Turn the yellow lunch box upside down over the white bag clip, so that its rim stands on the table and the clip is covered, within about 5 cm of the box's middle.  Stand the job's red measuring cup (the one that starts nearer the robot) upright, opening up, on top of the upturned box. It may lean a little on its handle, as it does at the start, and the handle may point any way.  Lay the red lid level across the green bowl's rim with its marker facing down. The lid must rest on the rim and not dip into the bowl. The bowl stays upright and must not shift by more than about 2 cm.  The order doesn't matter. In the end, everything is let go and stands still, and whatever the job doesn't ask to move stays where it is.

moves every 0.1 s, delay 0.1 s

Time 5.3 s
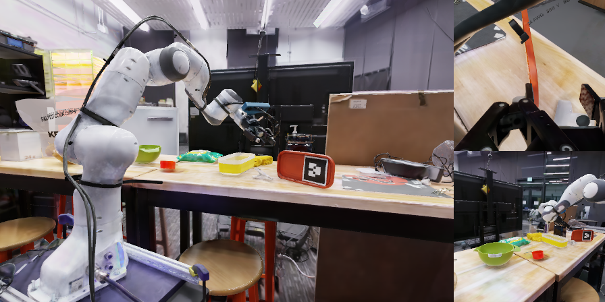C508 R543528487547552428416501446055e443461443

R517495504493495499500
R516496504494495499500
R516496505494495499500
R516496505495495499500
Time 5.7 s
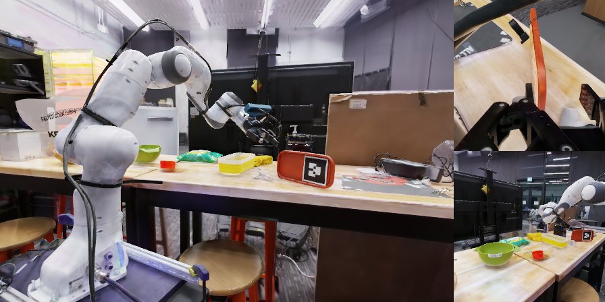C508 R546528488550547427418498442055e444463445

R514495505496496499500
R512495505497497499500
R509494505498498499500
R508494505
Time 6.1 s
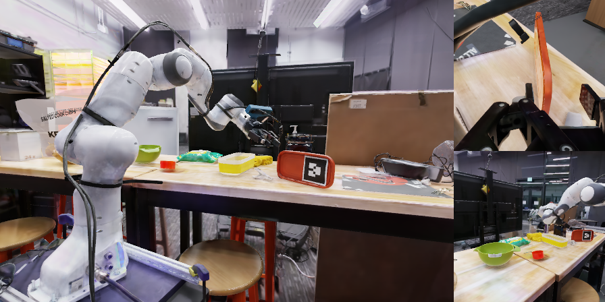C508 R548529488552545427420496441055e444464446

R507494504
R507494504
R506495503
R504497503
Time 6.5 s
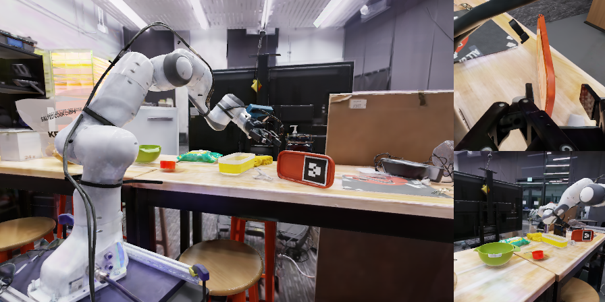C508 R549528488552544427420496440055e445465446

R502499502
hold
hold
hold
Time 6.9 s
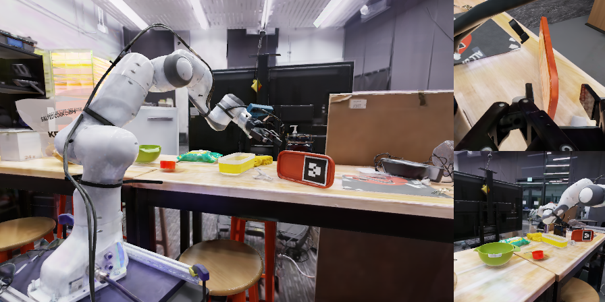C508 R550527489553543427420496440055e445465447

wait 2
R503512492
R506523484500499500500
R508534476
R509541471501499500500
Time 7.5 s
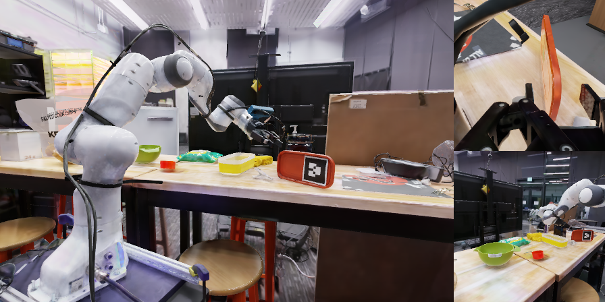C508 R551530488554543428421495439055e445465447

R508533472
R506523476
R502512483
R499506488
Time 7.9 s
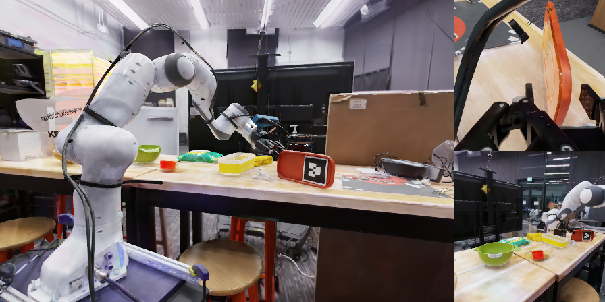C508 R556539481554543428422494438055e447465446

R496503492
R495502493
R495501494502500499460
R495501494502500499460
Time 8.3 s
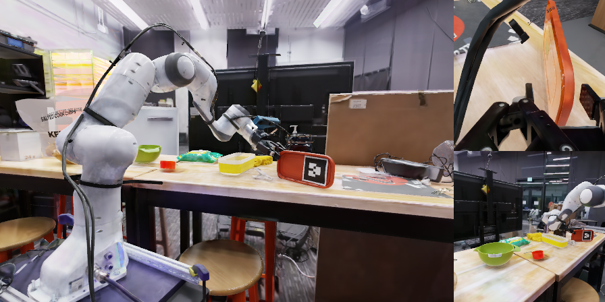C508 R556540480554543428422494438054e447465445

R495500493502501499460
R494500493502501499460
R495500494502501499466
R496499496502500499476
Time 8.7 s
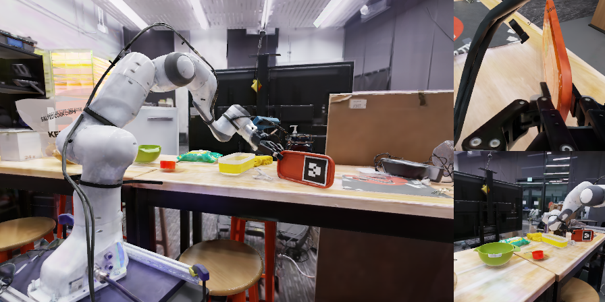C508 R556541479554543428422495438019e447465445

R497499498501500500486
R498500499501500500488
R499500500500500500488
R500500501500500500488
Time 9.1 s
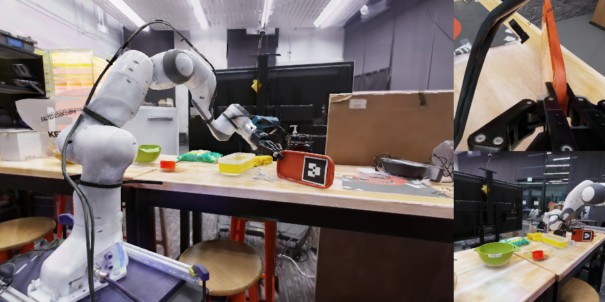C508 R555540478554544428422496438012e446463443

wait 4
R497484505501499500490
R493468508503498499490
R480457519507496498490
R468451527510494498490
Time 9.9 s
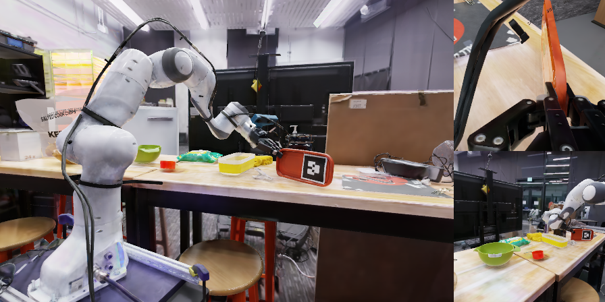C508 R554537480556545430422498437012e445461442

R460457530511493498490
R457467528511493498490
R458476525511493499490
R468487517509495500490
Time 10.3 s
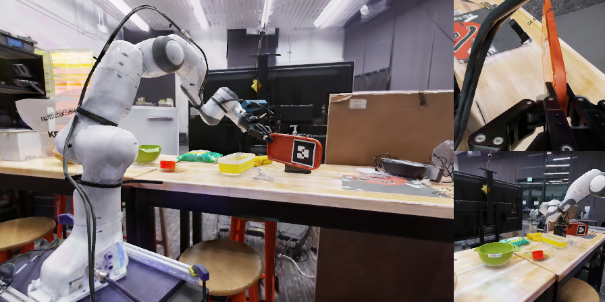C508 R545523491562550440428508432012e439454436

R469490516509495500490
R468490518510495500490
R465487522512495499490
R469489517510496500490
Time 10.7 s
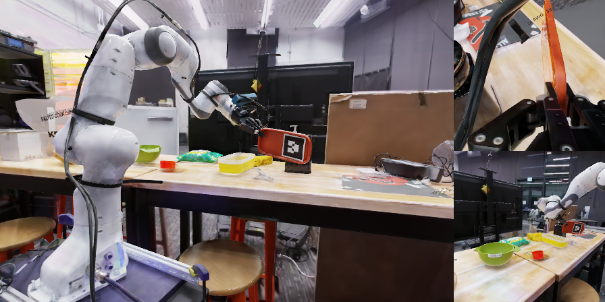C508 R537518497567553449433516428012e434450431

R466489517510496500490
R464490518511495500490
R461490521512495500490
R467493515509496501490
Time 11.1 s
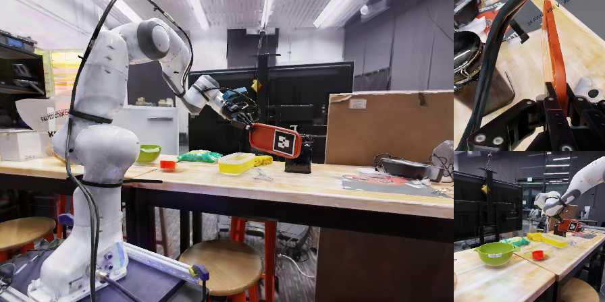C508 R528513504572556459438525426012e429447427

R465494514509496501490
R463495515510495501490
R459495518511495501490
R466497512509496501490
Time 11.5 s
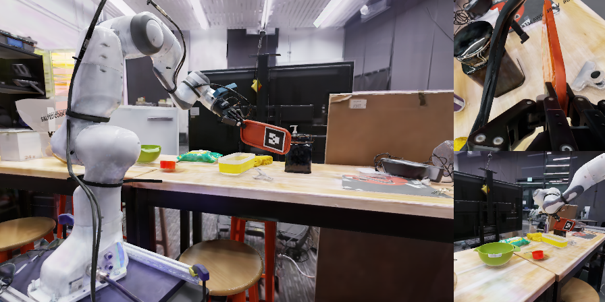C508 R518509511575558469443534425012e425444422

R464497512509496501490
R462499512510496501490
R458499515511495501490
R466500510508496501490
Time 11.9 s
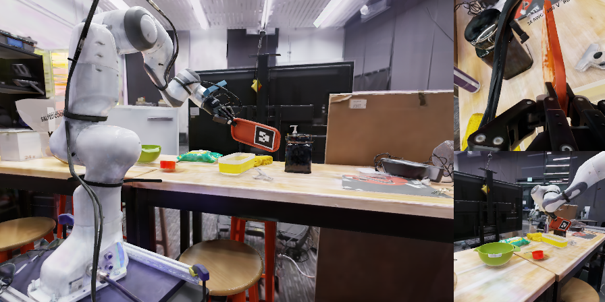C508 R508507516578559478448542426012e422442418

R464500509508496501490
R462501510509496500490
R457501512510495500490
R465501509508496500490
